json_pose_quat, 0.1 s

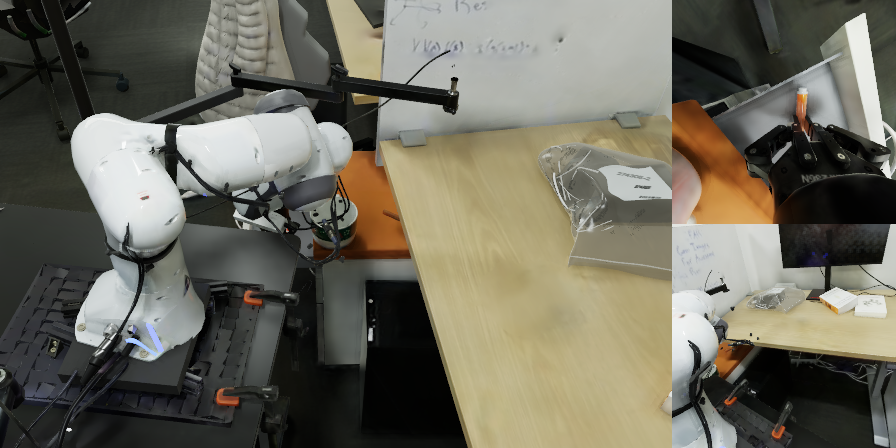R 533 -88 -323, -3 -3 -100, 32 95 -4, 15. Camera -683 -379 1001, 70 8 -71, 11 -99 0
{"arm": {"position": [0.533, -0.088, -0.323], "rotation": [0.011, -0.161, -0.987, 0.018], "gripper": 0.015}}

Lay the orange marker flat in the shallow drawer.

{"arm": {"position": [0.535, -0.086, -0.325], "rotation": [0.012, -0.158, -0.987, 0.017], "gripper": 0.000}}
